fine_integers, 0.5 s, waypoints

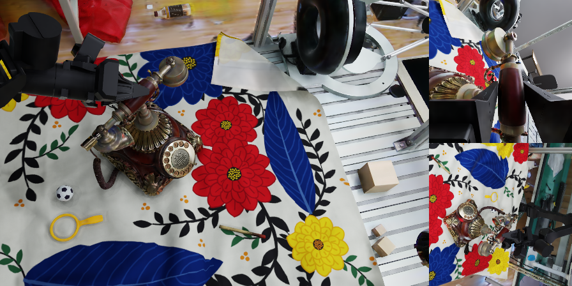R 467 111 246, 91 -7 -40, 32 -49 81, 32. Camera 483 -278 810, 15 42 -90, 97 -22 6
46728,11144,24597,19389,10814,12143,3233

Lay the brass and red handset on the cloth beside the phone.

46689,11237,24499,19399,10841,12115,0
